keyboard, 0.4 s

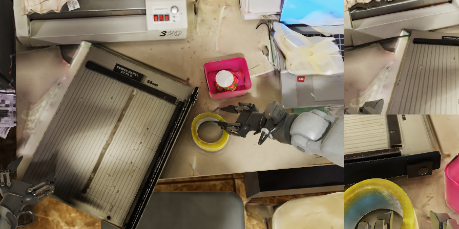R 135 1233 330, -63 71 31, 50 7 86, 45. L -331 1110 178, 21 58 79, 97 0 -26, 89. Camera 1287, 0 96 26, 100 0 0

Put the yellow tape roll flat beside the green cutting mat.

R> a6 f8 w3 x45
